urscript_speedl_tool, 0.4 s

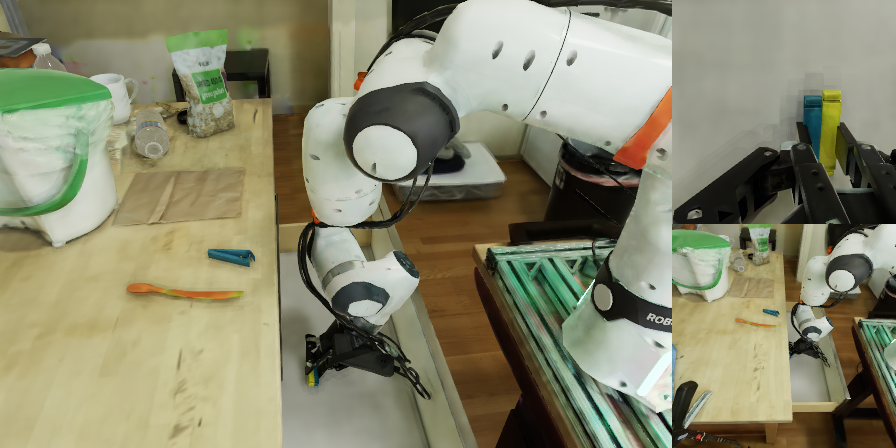R -47 860 613, -52 85 -7, -85 -52 -8, 24. Camera 459, 0 60 80, 100 0 0

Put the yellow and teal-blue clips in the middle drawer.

speedl(in_tool([0.000, 0.000, 0.000, 0.00, 0.00, 0.00]), a=5)
rq_move(255)
